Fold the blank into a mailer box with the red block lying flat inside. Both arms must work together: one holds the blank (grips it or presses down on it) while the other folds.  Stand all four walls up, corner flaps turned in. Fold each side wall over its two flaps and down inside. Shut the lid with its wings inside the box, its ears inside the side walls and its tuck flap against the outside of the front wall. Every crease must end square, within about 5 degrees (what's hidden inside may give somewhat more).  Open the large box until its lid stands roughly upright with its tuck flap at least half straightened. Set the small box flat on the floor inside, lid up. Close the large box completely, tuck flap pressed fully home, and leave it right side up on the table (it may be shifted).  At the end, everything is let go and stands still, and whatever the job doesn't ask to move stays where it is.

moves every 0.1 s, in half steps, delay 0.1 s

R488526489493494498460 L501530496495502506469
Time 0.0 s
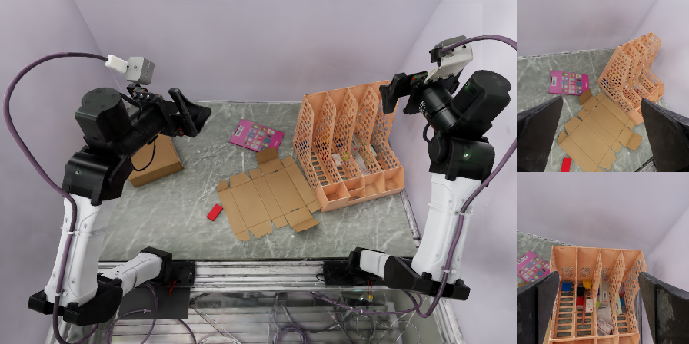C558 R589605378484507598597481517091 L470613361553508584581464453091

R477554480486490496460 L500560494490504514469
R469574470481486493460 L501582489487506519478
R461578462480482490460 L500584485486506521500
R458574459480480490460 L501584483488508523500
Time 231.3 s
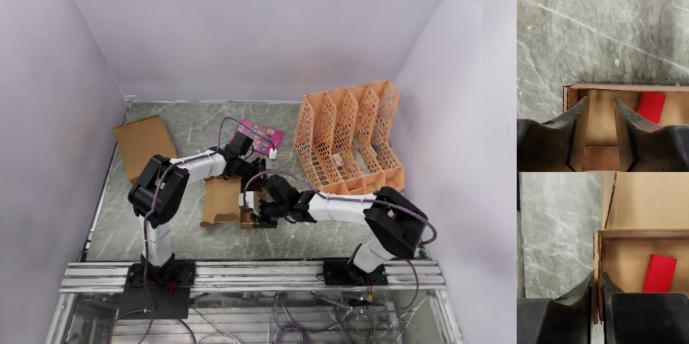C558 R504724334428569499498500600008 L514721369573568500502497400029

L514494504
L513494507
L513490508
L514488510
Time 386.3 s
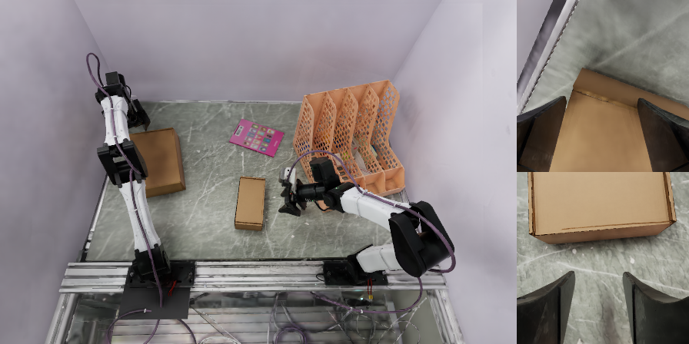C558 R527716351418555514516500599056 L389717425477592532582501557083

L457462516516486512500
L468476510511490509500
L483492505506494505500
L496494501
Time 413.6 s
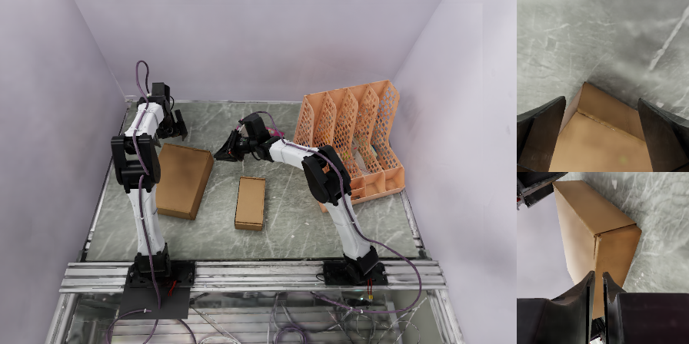C558 R470716399416549524550586500011 L425720418487593535593499537084

R491542505481506500500 L503506495
R489538504487504500500 L503506495
R485534507491502499500 L503504495
R485534505493502498500 L503504497
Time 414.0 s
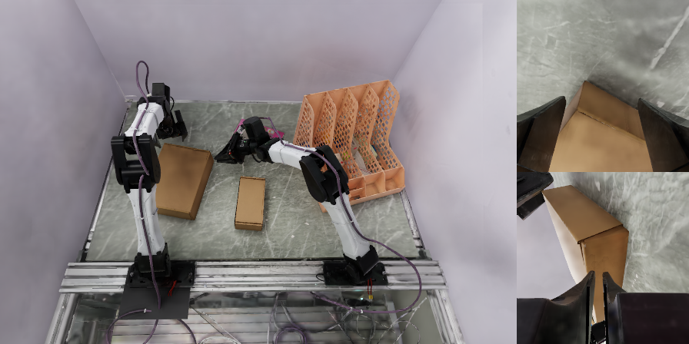C558 R471720399417551522550586488011 L425720417487593534593499538084

R485530505 L503504497
R490528501 L503502497
R492526502 L503502497
R492524502 L503502497
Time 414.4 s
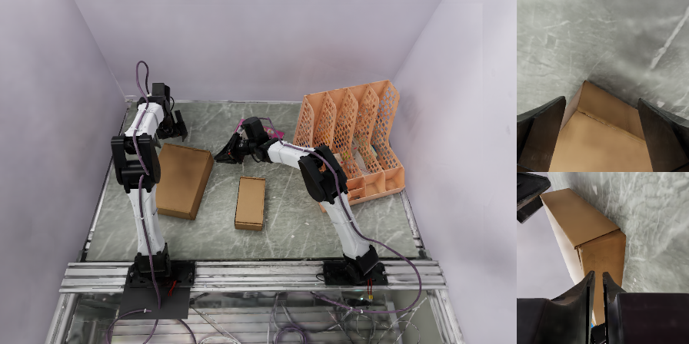C558 R470721400417552523550586487011 L425720417487593534593499538084

R492524502 L503502497
R492524502 L503502497
R494522500 L503504497
R495516497 L503502497
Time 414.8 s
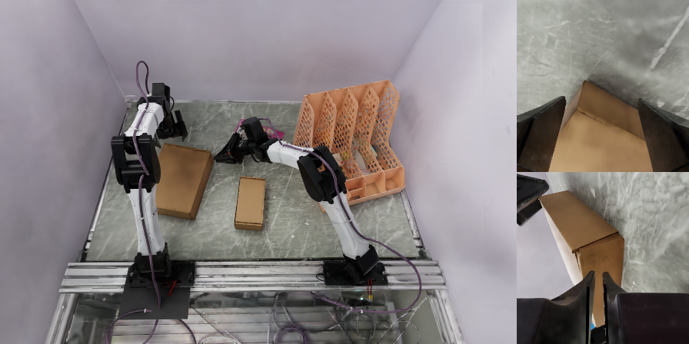C558 R470722400417552523550586486011 L425720417487593534593499538084

R497504497 L503502497
R495496497
R496492499
R497494499
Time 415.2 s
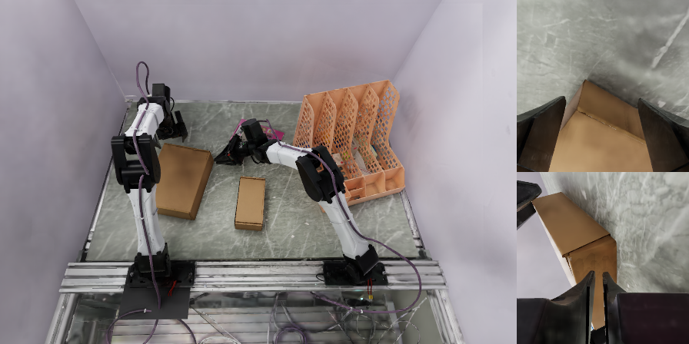C558 R470725400418553522551585484011 L425721417487594533593499538084

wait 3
R494500502 L503498501
R488502502 L507498502
R484502503 L506498500
R482508502 L505498496
